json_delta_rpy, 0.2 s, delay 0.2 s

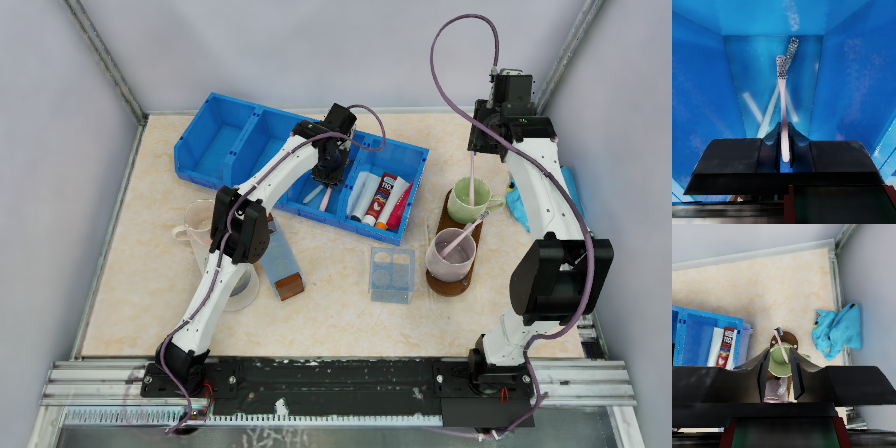R 450 -323 229, 70 -11 -70, -16 -99 0, 32. L 479 11 39, 37 -12 -92, -33 -95 -1, 9. Camera -159 -26 964, 49 2 -87, 0 -100 -3

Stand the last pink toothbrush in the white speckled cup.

{"right": {"position": {"x": -4.9, "y": -4.9, "z": 4.4}, "rotation": {"roll": 0.0, "pitch": -0.2, "yaw": -0.5}, "grip": 0.42}, "left": {"position": {"x": 1.5, "y": 2.5, "z": 38.7}, "rotation": {"roll": -1.5, "pitch": -3.9, "yaw": 0.1}, "grip": 0.00}}
